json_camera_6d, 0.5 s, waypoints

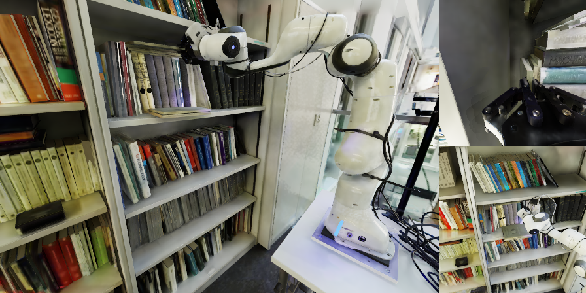R -186 -452 840, -68 -34 65, -8 91 40, 11. Camera 567, 2 -95 -32
{"arm": {"position": [-0.186, -0.452, 0.840], "rotation": [0.733, -0.216, 0.645, -0.079, 0.915, 0.396], "gripper": 0.011}}

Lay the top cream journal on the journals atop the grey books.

{"arm": {"position": [-0.203, -0.459, 0.851], "rotation": [0.739, -0.201, 0.643, -0.068, 0.927, 0.369], "gripper": 0.000}}
